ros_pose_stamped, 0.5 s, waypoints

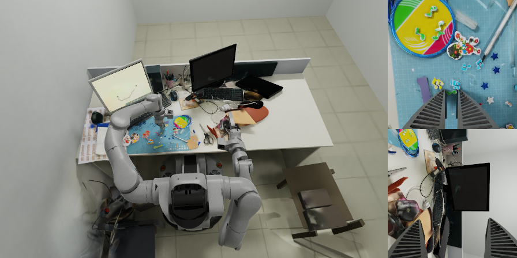R 439 -240 286, 94 2 -33, 33 2 94, 119. L 578 191 14, 0 -1 -100, -100 4 0, 20. Camera -189 -26 1308, 50 -1 -87, -4 -100 -2
right_pose: {position: {x: 0.4390, y: -0.2403, z: 0.2857}, orientation: {x: 0.567, y: 0.585, z: 0.413, w: 0.407}}
right_gripper: {position: 0.1191}
left_pose: {position: {x: 0.5782, y: 0.1912, z: 0.0143}, orientation: {x: 0.695, y: -0.719, z: 0.002, w: 0.002}}
left_gripper: {position: 0.0199}

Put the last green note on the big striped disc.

right_gripper: {position: 0.1190}
left_pose: {position: {x: 0.5792, y: 0.1918, z: 0.0299}, orientation: {x: 0.693, y: -0.720, z: 0.001, w: 0.001}}
left_gripper: {position: 0.0187}
